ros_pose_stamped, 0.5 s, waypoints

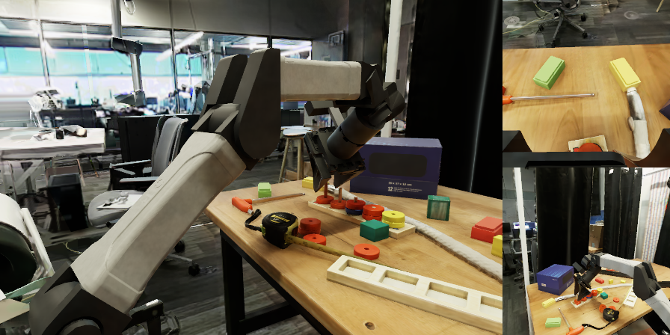R 521 151 50, 17 77 -61, 98 -18 4, 49. Camera 14 -326 234, 54 82 -20, 83 -55 -2
pose: {position: {x: 0.5208, y: 0.1507, z: 0.0496}, orientation: {x: -0.684, y: -0.581, z: -0.351, w: 0.266}}
gripper: {position: 0.0491}

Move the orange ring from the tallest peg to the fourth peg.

pose: {position: {x: 0.5194, y: 0.1494, z: 0.0239}, orientation: {x: -0.702, y: -0.567, z: -0.330, w: 0.278}}
gripper: {position: 0.0488}
